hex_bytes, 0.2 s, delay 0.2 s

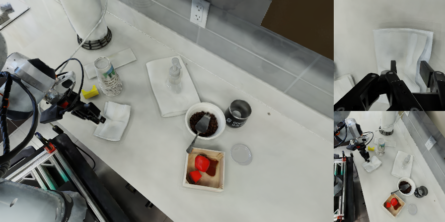R -261 772 339, 62 75 -24, -73 66 17, 36. Camera 820, 0 90 44, 100 0 0

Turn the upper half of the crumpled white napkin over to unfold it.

7FF7C882D800800800932
